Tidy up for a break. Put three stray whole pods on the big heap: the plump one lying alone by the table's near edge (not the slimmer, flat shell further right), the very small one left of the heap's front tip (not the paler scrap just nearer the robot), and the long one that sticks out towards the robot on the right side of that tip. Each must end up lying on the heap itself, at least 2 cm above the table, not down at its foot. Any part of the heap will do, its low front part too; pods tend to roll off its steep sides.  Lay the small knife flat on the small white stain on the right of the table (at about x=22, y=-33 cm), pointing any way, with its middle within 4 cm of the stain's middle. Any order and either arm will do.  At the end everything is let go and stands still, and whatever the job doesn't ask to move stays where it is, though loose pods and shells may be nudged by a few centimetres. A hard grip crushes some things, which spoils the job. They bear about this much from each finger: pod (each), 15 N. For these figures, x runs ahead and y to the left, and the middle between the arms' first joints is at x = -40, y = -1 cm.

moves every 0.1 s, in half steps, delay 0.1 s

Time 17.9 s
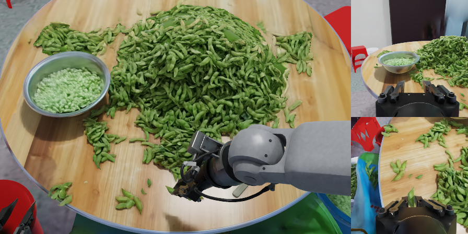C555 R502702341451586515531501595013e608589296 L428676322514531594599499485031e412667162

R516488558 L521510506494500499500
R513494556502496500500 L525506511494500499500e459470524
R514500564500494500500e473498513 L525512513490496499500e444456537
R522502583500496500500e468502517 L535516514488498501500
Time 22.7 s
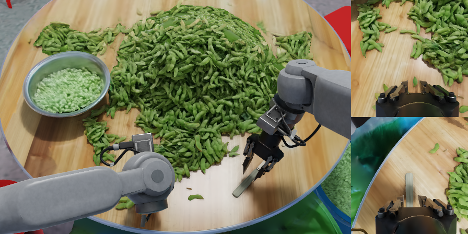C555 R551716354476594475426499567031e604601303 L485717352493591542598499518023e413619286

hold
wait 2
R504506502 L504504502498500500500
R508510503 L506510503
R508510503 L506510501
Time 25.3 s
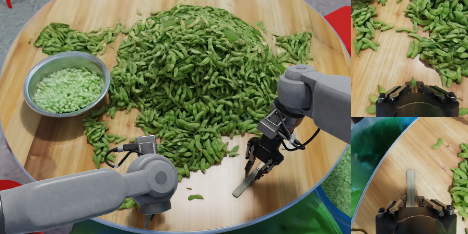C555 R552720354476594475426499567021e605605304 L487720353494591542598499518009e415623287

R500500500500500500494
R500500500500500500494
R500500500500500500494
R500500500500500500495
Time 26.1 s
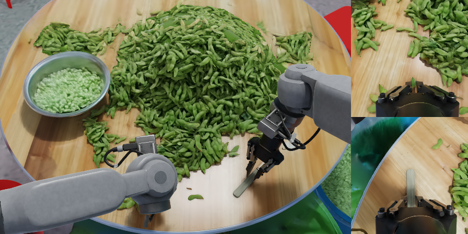C555 R552719354476594474426500567017e605604303 L487719353494591542598499517008e414622287

R498436502 L502434504
R496456502e515488489 L501454506
R498484502e511502495 L502482504
R498502496
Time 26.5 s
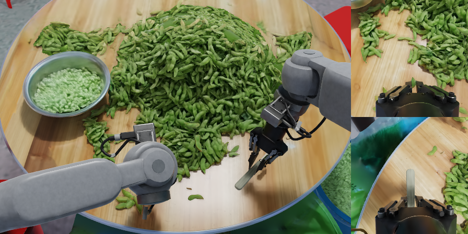C555 R552710355476594475426499567017e607600301 L487710354494590542598499517008e413618286

hold
hold
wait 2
R520498518500512500500 L509482509502502500500
R540498538500524500500 L518464518
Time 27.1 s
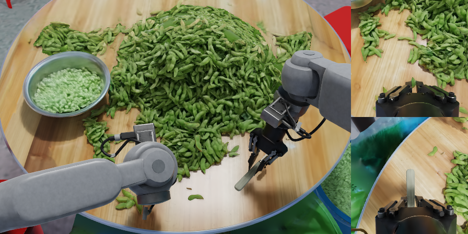C555 R552710355476594475427499568017e608601301 L487710353494591542598499517008e414618286

R555500552500532500500 L535456536506504501500
R557502552500532500500 L543458551506506501500
R541500536500522500500 L532474537504506500500
R541500536502522500500 L534484542506504501500
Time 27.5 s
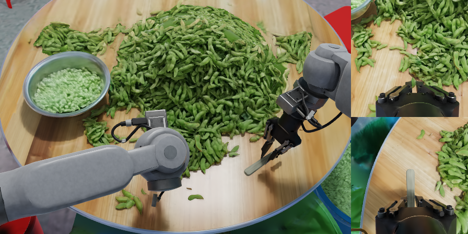C555 R562710364471594480441499581017e610604301 L493703359495590544599499514008e419615289

R544500543500528500500 L543494549506504503500
R543500536500524500500 L538496540
R542500538500522500500 L536500542504504500500e534520519
R548500545500528500500 L541502550504504500500e540526522
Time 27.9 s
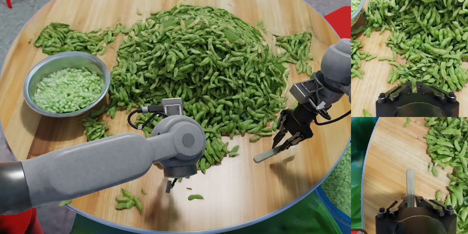C555 R569710371468594485455499589017e611606300 L501701367495588547599500511008e426615293

R540502538502522498500 L537504536
R539512536502522500500 L531506533502502498500
R542522542500528500500 L530510537504504500500
R537520532500522500500 L523512526
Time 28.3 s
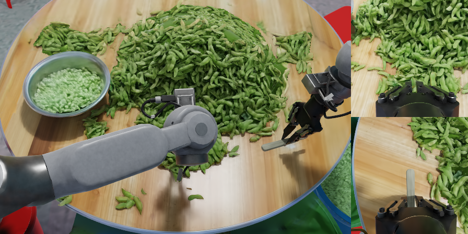C555 R578711378466594491471499596017e611609301 L507702375496587549600499509008e432619297

R520526520500510500500 L515518516
R511538515 L509524515e513530507
R509540509 L509526509e510532505
R505526507 L506522503
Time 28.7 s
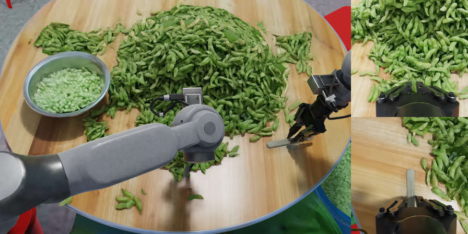C555 R582718382466594493478500598017e610615303 L510706378496587550600500508008e436622298

R499508506502500500515 L502510502500500498514
R498502504502500500515 L502502502500500498514
R498500502502500500512 L500500502500500500511
hold
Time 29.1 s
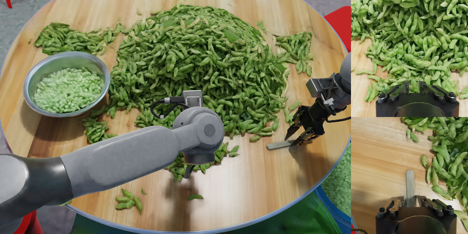C555 R582720383466594493478499598029e609617304 L511708378497587549600500508020e436624299

hold
hold
hold
R502476500 L494472497
R502454496 L491446493
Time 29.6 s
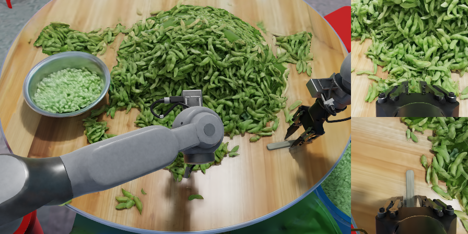C555 R582720382466594494478499598031e610616303 L510707378496587549600500508021e436623298

R507430491500500500515 L471422487502500500516
R510422481498500500515 L456416480502500500516
R513418475500500502511 L444416472502500498511
R513420473 L445418470
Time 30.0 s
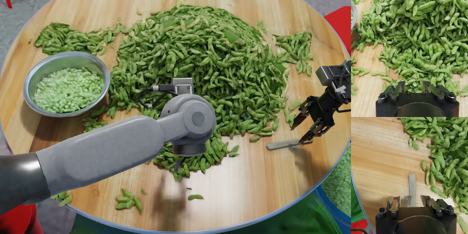C555 R584706380466594494479499598045e614608300 L504693375496587549600500508035e429617295

R513432475 L448432473
R508442479 L458440478
R503470486e503474488 L477466486
R501492494e496486498 L492486497e495484493
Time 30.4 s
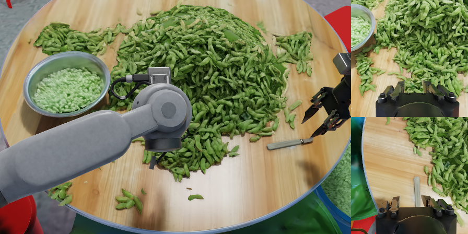C555 R587693376465594494479498598046e619601294 L494681370497587550600499508036e419611289

R498504498 Le502490500
hold
hold
hold
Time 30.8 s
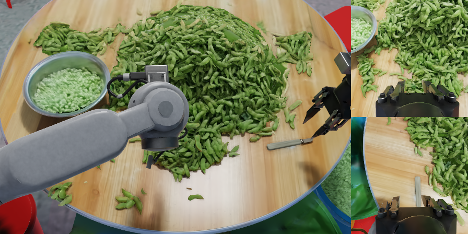C555 R587693376465594494479499598046e618599294 L494680370497587550600499508036e419610288

hold
hold
hold
hold
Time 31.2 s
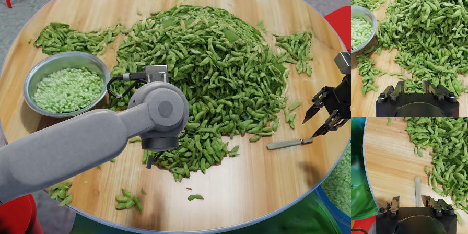C555 R587693376465594494479499598046e618599294 L494680370497587550600499508036e419610288

hold
hold
hold
hold
